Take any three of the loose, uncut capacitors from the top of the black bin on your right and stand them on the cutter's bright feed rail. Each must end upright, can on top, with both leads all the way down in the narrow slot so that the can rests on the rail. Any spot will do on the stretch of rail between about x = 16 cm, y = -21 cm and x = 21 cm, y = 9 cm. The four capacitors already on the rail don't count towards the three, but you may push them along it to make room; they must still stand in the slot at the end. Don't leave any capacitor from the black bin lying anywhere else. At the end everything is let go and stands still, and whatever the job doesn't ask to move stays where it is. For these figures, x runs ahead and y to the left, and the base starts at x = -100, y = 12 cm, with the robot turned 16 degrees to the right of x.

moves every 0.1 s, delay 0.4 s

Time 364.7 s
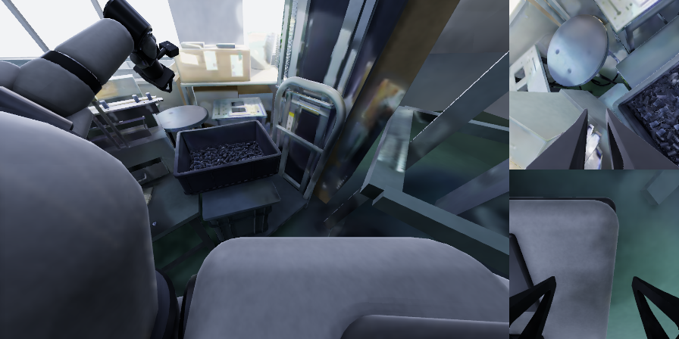C545 R563689272499600500600501500089e561598206 L419542401487576564585541467021e425517289

L525520496490510500500
L521518497491509500500
L522518495491509500500
L522520492490510500500
L521517493492509500500
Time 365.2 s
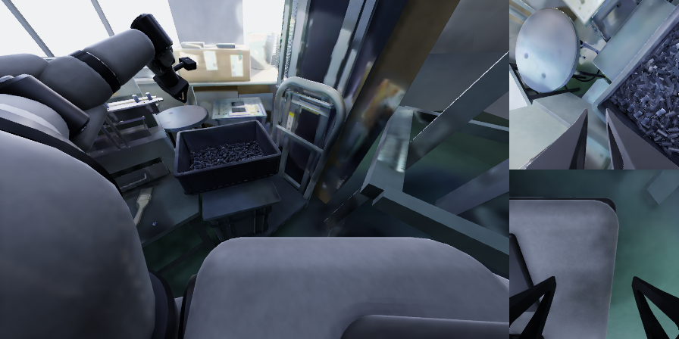C545 R563689272499600500600501500089e561598206 L429551400496585552579534450021e430515292

L519519491491509500500
L519521487490510501500
L517519489491509501500
L517519487491510501500
L518521484490511501500
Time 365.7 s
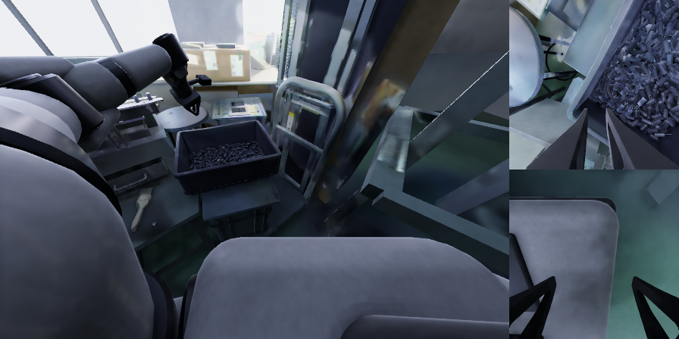C545 R563689272499600500600501500089e561598206 L439562396504593536570523433021e433515294

L514520485491509501500
L514521485492509503500
L513524482491511504500
L513523482491510503500
L509523483493510504500
